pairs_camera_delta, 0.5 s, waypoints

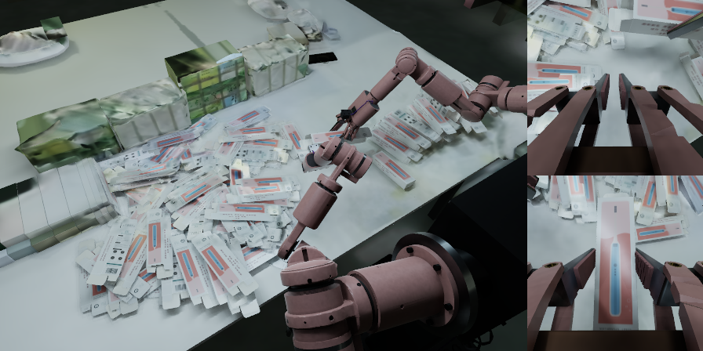R 247 -131 1194, -50 57 66, -14 -80 59, 48. L 159 -25 1105, 1 12 99, 98 -21 1, 14. Camera 962, 0 -64 -77

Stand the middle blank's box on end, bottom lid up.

R: position x=-1 y=-3 z=-1 rotation rx=-11.1 ry=+12.9 rz=+15.4 grip=-11 | L: position x=+8 y=-16 z=-23 rotation rx=-0.7 ry=-0.9 rz=-5.5 grip=+8
